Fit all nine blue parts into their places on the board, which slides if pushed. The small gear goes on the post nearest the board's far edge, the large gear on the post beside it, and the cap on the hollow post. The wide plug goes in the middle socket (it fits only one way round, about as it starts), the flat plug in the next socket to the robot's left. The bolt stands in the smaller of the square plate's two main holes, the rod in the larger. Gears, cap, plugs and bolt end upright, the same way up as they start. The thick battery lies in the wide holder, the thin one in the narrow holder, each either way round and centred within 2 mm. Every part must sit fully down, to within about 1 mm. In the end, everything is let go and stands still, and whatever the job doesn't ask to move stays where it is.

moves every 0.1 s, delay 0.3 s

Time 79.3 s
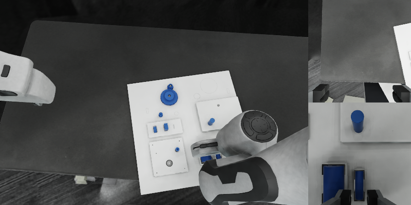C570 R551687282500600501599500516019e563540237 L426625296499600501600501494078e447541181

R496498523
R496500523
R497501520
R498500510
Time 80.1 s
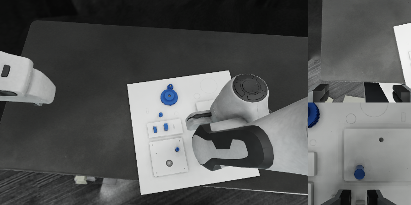C570 R548686300500600500599500516019e563541241 L426625296499600501600501494078e447541181

R499502506
R499502506
R499503507
R499503506
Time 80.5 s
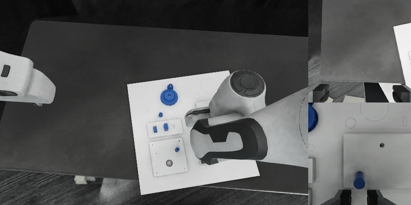C570 R548687303500600500599500516019e562542243 L426625296499600501600501494078e447541181

R499501503
hold
hold
hold
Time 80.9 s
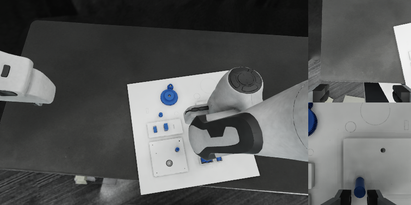C570 R547688305500600500599500516019e561543245 L426625296499600501600501494078e447541181

R501506500500500500510
R501511500500500500510
R501515501500500500507
R500511501
R500507501
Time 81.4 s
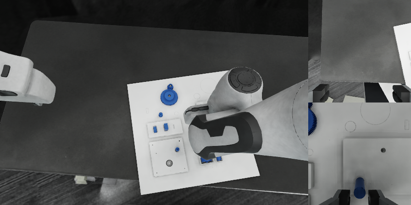C570 R547690305500600500599500516029e561544246 L426625296499600501600501494078e447541181

R500506500
R500508500
R500509501
R500508502
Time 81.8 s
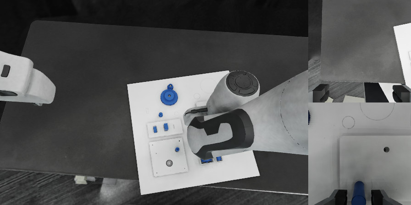C570 R548693305500600500599500516029e560546250 L426625296499600501600501494078e447541181

R500505501
hold
hold
hold
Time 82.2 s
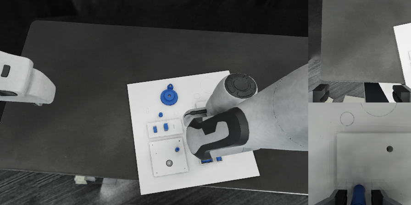C570 R548696305500600500599500516029e559548253 L426625296499600501600501494078e447541181

hold
R500500500500500500471
R500500500500500500471
R500500500500500500485
R500500500500500500485
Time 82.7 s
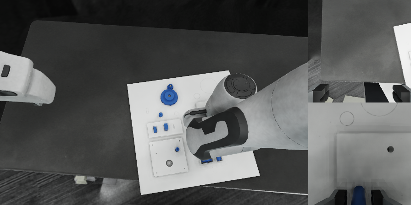C570 R547696305500600500599500516015e559548253 L426625296499600501600501494078e447541181

R500500500500500500485
R500490500
R500480500
R498468497
R496464495
R487476484
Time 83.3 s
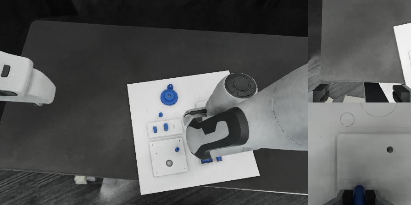C570 R547693305500600500599500516015e560546249 L426625296499600501600501494078e447541181

R479488477
R476497474
R475498476
R477498476
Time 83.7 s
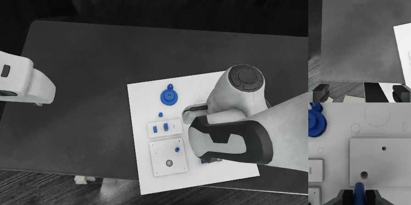C570 R543682300500600500599500516015e562540237 L426625296499600501600501494078e447541181

R476500475
R475503475
R476504476
R477506476
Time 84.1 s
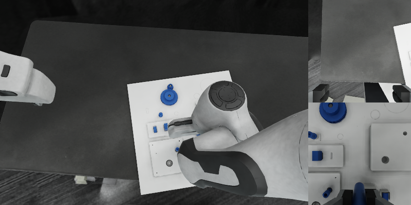C570 R532682290500600500599500516015e561539233 L426625296499600501600501494078e447541181

R477509477
R480511480
R483511483
R486508486
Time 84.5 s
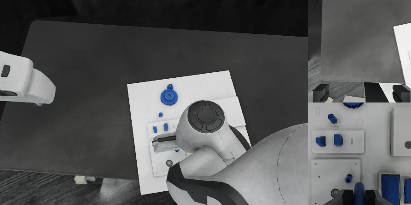C570 R523684282500600500599500516015e558539232 L426625296499600501600501494078e447541181

R493504493
R495505495
R495507496
R493508494
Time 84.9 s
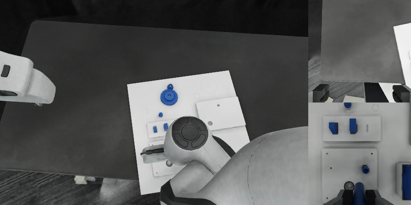C570 R517687276500600500599500516015e554540233 L426625296499600501600501494078e447541181

R494507495
R496505497
R496505497
R495506497
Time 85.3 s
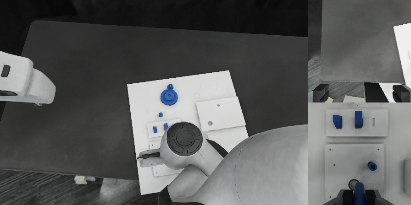C570 R514690273500600500599500516015e551541235 L426625296499600501600501494078e447541181

R495506497
R498504499
hold
hold
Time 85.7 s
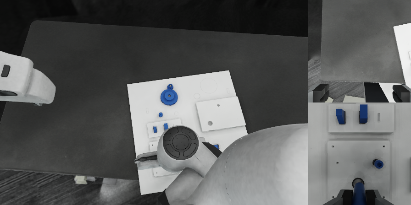C570 R513692272500600500599500516015e549542236 L426625296499600501600501494078e447541181

hold
hold
hold
R500503500
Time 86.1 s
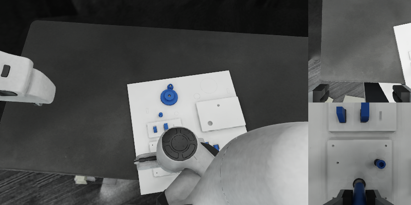C570 R513692272500600500599500516015e548543237 L426625296499600501600501494078e447541181

R500506500
R499506500
R499504501
hold
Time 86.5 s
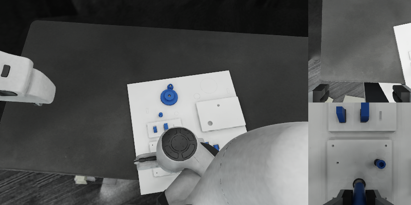C570 R513692272500600500599500516015e548543237 L426625296499600501600501494078e447541181

R500501500
R500502500
R500503500
R500503500
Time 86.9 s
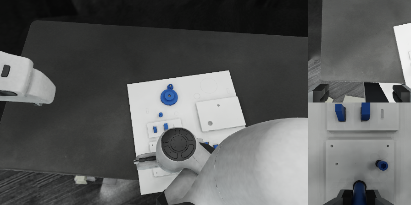C570 R512694272500600500599500516015e546544239 L426625296499600501600501494078e447541181

R500504500
R500505500
R500504500
R500502500
hold
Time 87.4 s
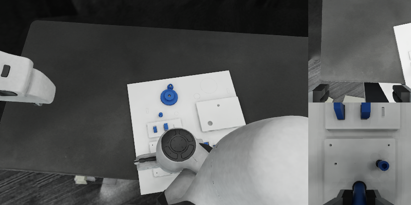C570 R512695272500600500599500516015e545545239 L426625296499600501600501494078e447541181

hold
R500500500501500500540
R500500500501500500540
R500500499500500500540
R501500500499500500536
